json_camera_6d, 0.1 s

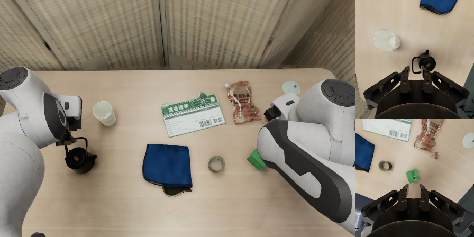R 306 85 757, 1 41 91, 89 -43 18, 32. L -349 51 814, 0 42 91, 13 90 -41, 35. Camera 903, -1 -41 -91
{"right": {"position": [0.306, 0.085, 0.757], "rotation": [-0.464, -0.805, 0.369, 0.886, -0.427, 0.181], "gripper": 0.032}, "left": {"position": [-0.349, 0.051, 0.814], "rotation": [0.992, -0.117, 0.055, 0.129, 0.902, -0.412], "gripper": 0.035}}

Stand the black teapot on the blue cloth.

{"right": {"position": [0.306, 0.085, 0.757], "rotation": [-0.464, -0.805, 0.369, 0.886, -0.427, 0.182], "gripper": 0.032}, "left": {"position": [-0.357, 0.041, 0.818], "rotation": [0.996, -0.089, 0.031, 0.094, 0.909, -0.406], "gripper": 0.035}}
